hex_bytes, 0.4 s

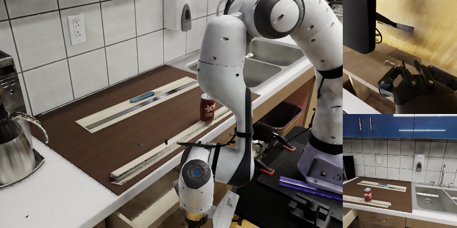R 77 822 710, 6 94 33, -37 33 -87, 39. Camera 881, 0 50 87, 100 0 0

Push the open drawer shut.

59C70589382C78982E8DC
